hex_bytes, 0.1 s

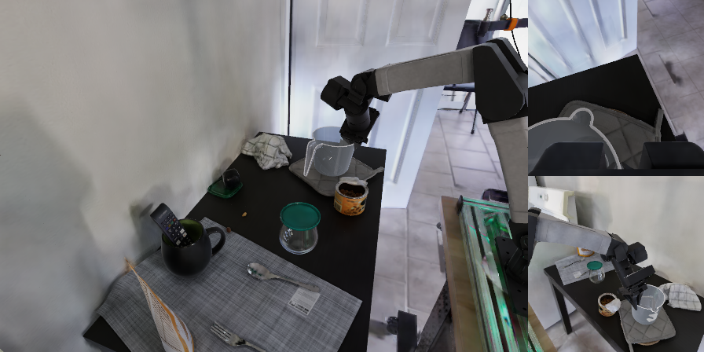R 252 440 778, 34 70 63, 80 14 -59, 5. Camera 558, -2 57 82, 100 3 0

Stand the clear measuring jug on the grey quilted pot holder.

8027E77F981E8138109E7
